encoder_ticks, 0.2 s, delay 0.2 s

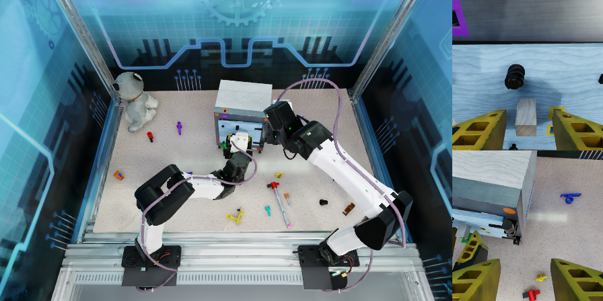R joints 37 87 90 -55 23 26, 345 -121 276, 68 3 -73, 6 -100 1, 40. L joints -52 110 54 47 -46 -7, 394 -5 168, 99 -9 -11, -10 -100 0, 38. Camera -151 34 984, 51 1 -86, 0 -100 -1
2473,3035,3069,1419,2313,2341,40,1455,3299,2664,2583,1519,1970,38

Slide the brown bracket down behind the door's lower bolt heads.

2446,2953,2953,1406,2317,2418,40,1440,3280,2641,2586,1502,1963,38
